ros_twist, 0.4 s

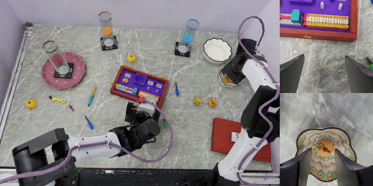R 464 -444 36, 33 -37 -87, -76 -65 -1, 41. L 271 -38 55, 86 -22 -46, -25 -97 0, 74. Camera 11 12 851, 40 -4 -92, 1 -100 5

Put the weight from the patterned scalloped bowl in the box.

right_twist: {linear: {x: 0.000, y: 0.003, z: -0.003}, angular: {x: 0.00, y: 0.01, z: 0.00}}
right_gripper: {position: 0.040}
left_twist: {linear: {x: 0.000, y: 0.000, z: 0.000}, angular: {x: 0.00, y: 0.00, z: 0.00}}
left_gripper: {position: 0.075}
